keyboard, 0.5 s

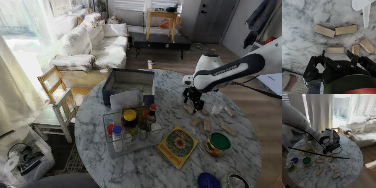R 342 575 609, 1 100 0, 38 0 -93, 89. Camera 600, 4 63 78, 100 -7 0

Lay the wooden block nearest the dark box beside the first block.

> f8 w3
